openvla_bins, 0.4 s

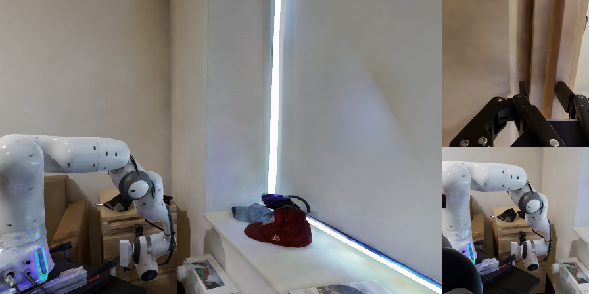R -442 436 1413, -42 -29 86, 10 -96 -27, 46. Camera 525, 2 -99 -12

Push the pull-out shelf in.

125 124 134 128 128 128 132
